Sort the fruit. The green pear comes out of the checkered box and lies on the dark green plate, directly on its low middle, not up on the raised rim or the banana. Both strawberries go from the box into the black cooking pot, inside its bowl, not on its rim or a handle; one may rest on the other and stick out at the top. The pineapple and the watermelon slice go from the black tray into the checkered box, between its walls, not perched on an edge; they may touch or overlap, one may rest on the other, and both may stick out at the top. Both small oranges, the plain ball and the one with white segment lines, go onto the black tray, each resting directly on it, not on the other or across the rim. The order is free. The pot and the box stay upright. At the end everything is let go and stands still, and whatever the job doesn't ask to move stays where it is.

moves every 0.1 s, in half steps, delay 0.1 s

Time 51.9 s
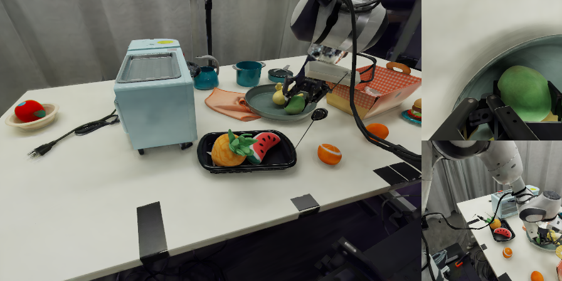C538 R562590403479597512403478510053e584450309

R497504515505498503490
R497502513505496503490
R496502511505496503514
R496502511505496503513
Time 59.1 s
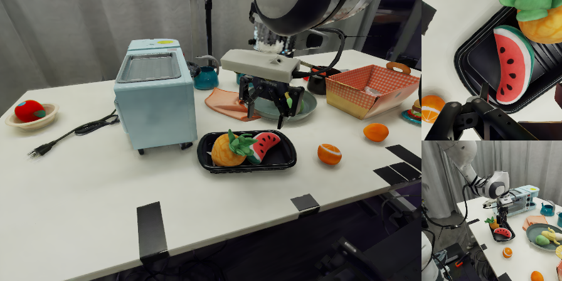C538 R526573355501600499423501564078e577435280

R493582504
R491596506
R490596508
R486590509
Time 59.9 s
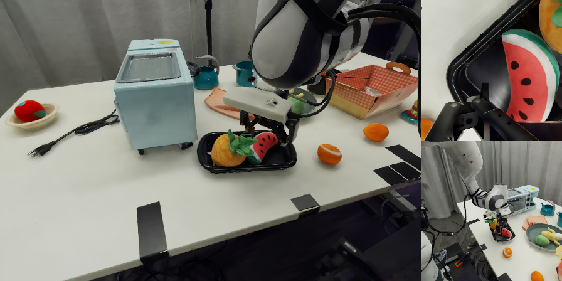C538 R527591354502600500424502565078e570440288

R485528514
R485522514
R485520514
R485518514
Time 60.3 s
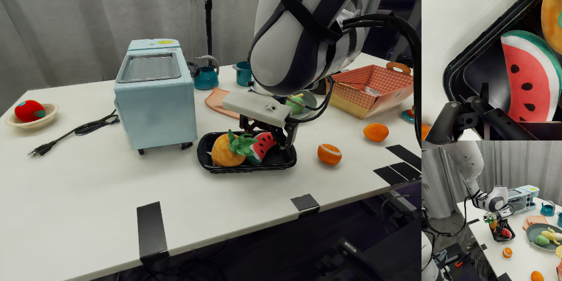C538 R527593354502600500424502565078e569442289

R485516514501496504460
R488512513501496504460
R492506510500498502460
R497498507500498500460
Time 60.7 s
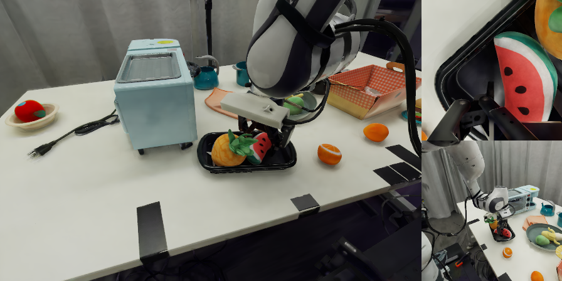C538 R525594355501600500423500564057e568443290

R500494502498500500460
R502492500498500500460
R502480498498500500460
R502470498498500500460
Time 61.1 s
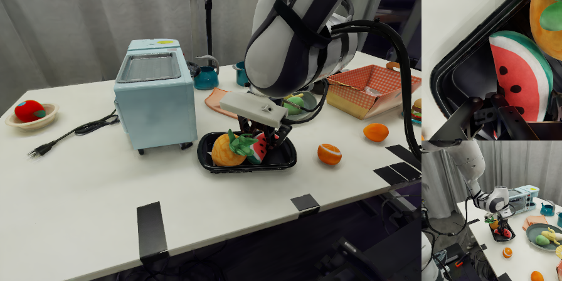C538 R525594356500600500423500564045e568443290

R503442497498500500460
R505416495
R507404492
R510402490
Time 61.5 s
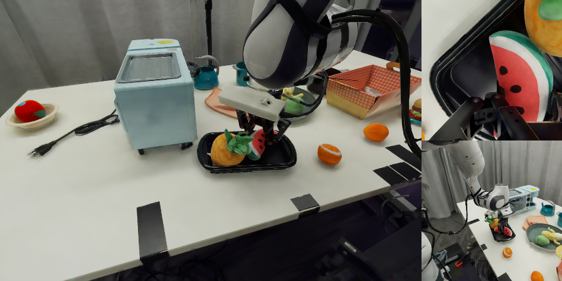C538 R523588357499600500423499564045e570441288

R514426489
R518452488
R520474487
R521486485
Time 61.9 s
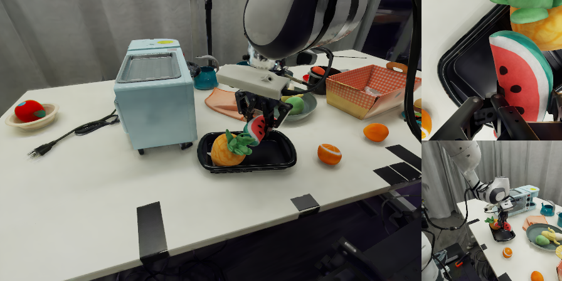C538 R522580357498600500423498564045e574438284

R521490485499498494490
R518488488
R510488492
R505488493
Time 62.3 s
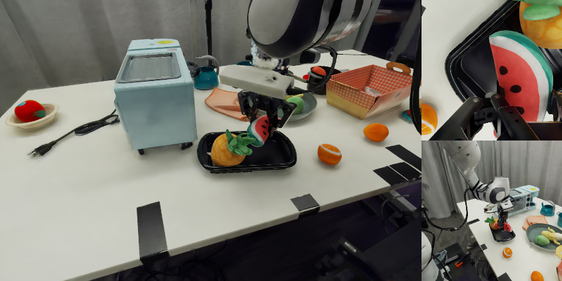C538 R525580356500600499422501563045e574437283

R499494496
R497498497
R496502499
R498504502
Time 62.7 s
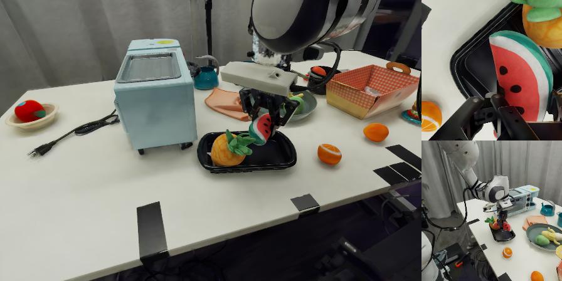C538 R525578355500600499423501563045e576436282

R499504504
R499504504
R499504504
R498504502
R498504502
R498504502
R498504502
R499490504
R501476504
R511450512
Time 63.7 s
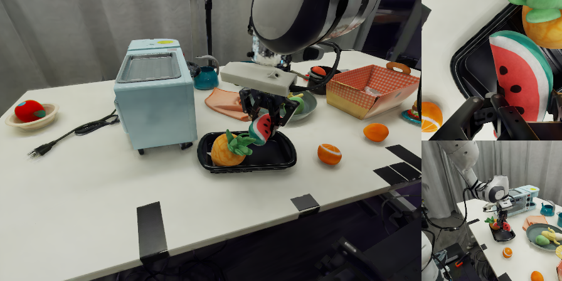C538 R525578355501600500423501563045e576436282

R520424518500496500490
R539414526500492500490
R554412533500490500490
R570426540500486502490
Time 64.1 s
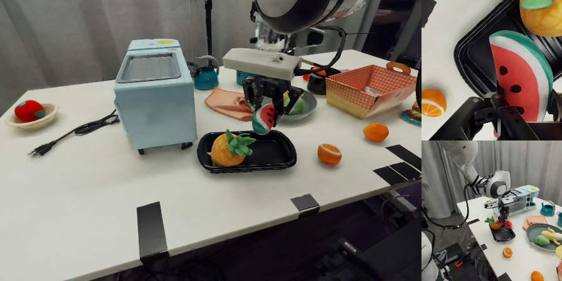C538 R529570359502600500422502563045e580434279

R579440544500484502490
R584456545500482500490
R582466548500480500490
R580474548500480500490
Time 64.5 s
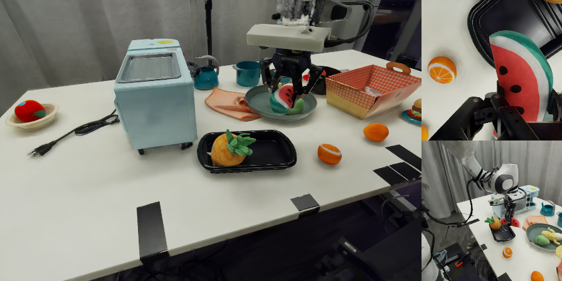C538 R541563366502600501419502559045e585432277

R581478550500480500490
R581482550498480500490
R581484552498480500490
R579486554498480500490
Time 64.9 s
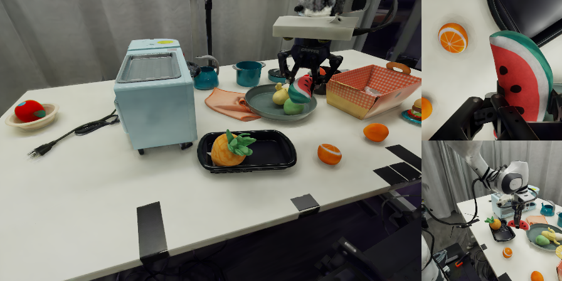C538 R554561373503600501416502554045e587432278

R578490557500480500490
R578494559500480500490
R578496559498480498490
R577498561498480498490
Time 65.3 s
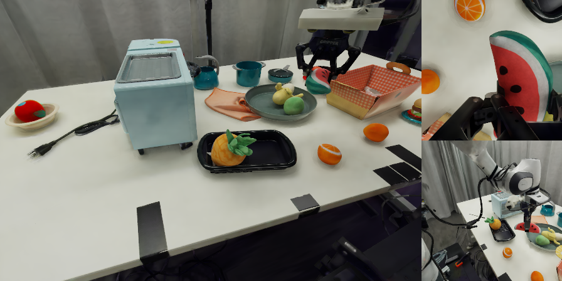C538 R566559380504600502412502548045e589432280

R577498563498480498490
R578498565498482500490
R578500565498482500490
R575500563496482501490
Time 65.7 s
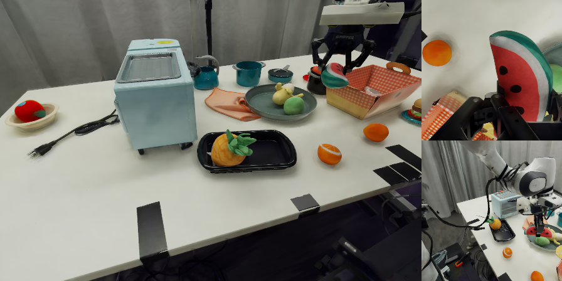C538 R579558388506600502409504542045e590434284

R573500564497482503490
R571500564497482503490
R572500566498482502490
R574500568498482502490
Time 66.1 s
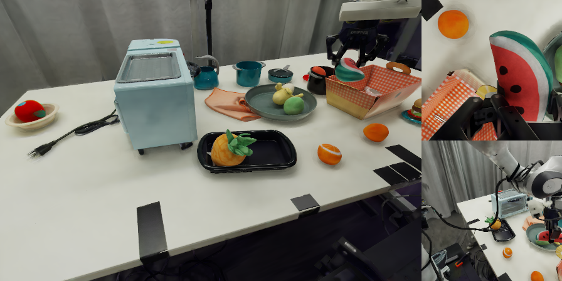C538 R590558395507600502407506537045e590436288

R574500568498480502490
R574500568497480503490
R574500568497482505490
R575504570499482504490
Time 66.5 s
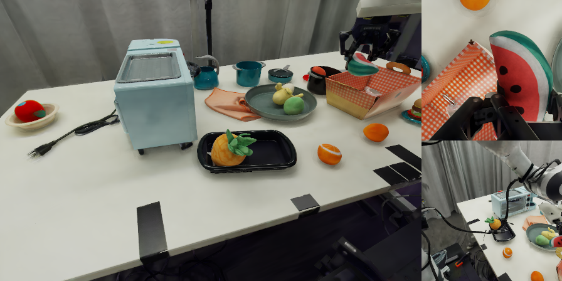C538 R604557403508600502405507530045e591439295

R575506570499482504490
R577512569498482502490
R575518570498480502490
R572528568498480502490
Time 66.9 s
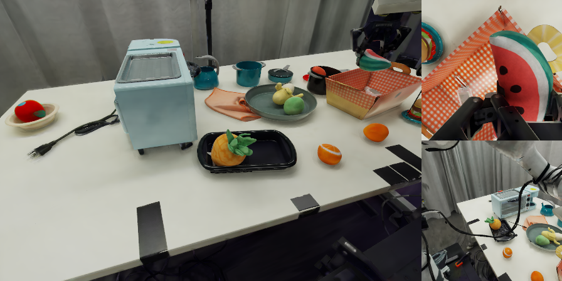C538 R617557411509600502403508524045e593443302

R570536569499480504490
R563552564499482504490
R559564563499482504490
R545580554499484504490
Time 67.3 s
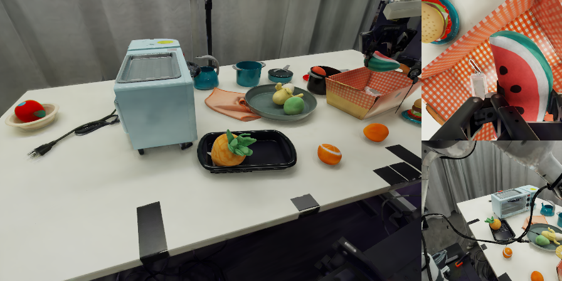C538 R627562417510599502402509518045e595449309

R533590548501486506490
R519598541501490506490
R510594537503492505490
R503576532505492505490
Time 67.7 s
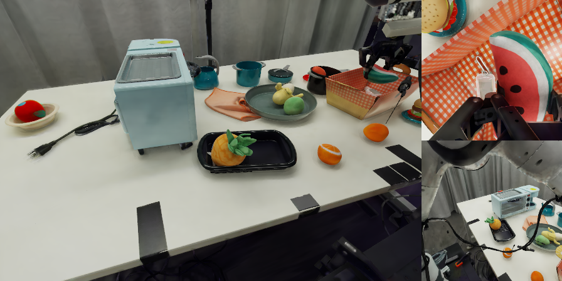C538 R633574420510599499402510515045e597456316

R500562529506492507490
R500550527506494507490
R501542524506494507490
R501536524506494507490
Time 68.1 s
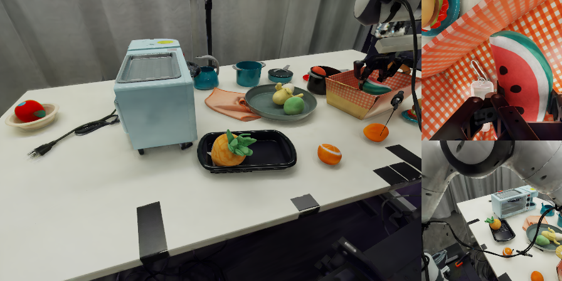C538 R633584421511599499402511514045e597462321

R499534523506494507490
R498526521506494507490
R498524521506496507490
R498524521508496507490
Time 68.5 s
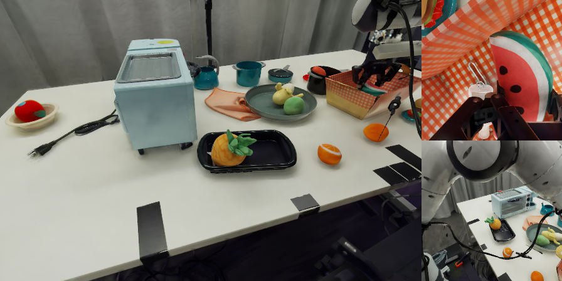C538 R634588421511599499401511513046e598464322

R498524521508496507490
R500526518506494507490
R500520516506494507490
R498514519506494507490
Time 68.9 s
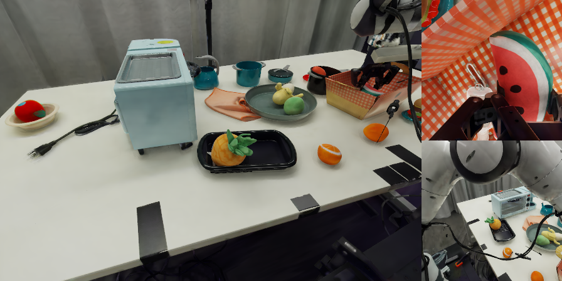C538 R634590422511599499401511514046e598465323

R498510519506496507490
R498506519506496507490
R498506519506496507518
R498508517506496507518
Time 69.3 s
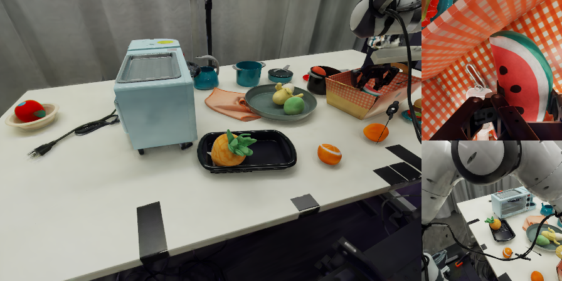C538 R634591422510599499401510513046e598466323

R499508515505496505518
R500506510503496503512
R499504506
hold
